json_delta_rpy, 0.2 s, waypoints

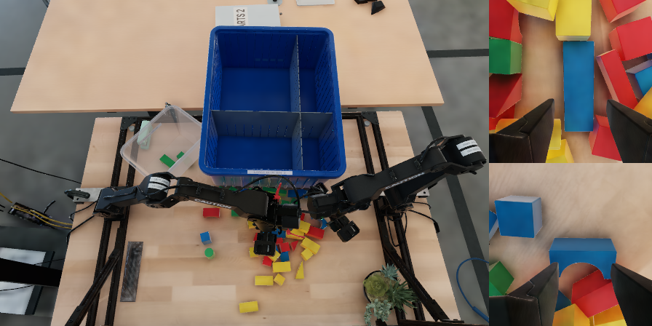R -44 -233 53, 0 12 -99, -84 -54 -7, 37. L -79 -57 52, -2 -21 -98, -99 14 -1, 39. Camera -304 22 1037, 42 0 -91, -2 -100 -1

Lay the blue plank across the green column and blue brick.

{"right": {"position": {"x": -0.2, "y": 0.0, "z": 0.0}, "rotation": {"roll": -0.1, "pitch": 0.0, "yaw": 0.0}}, "left": {"position": {"x": 0.7, "y": -2.8, "z": -11.2}, "rotation": {"roll": -0.1, "pitch": 0.1, "yaw": 0.1}, "grip": 0.48}}
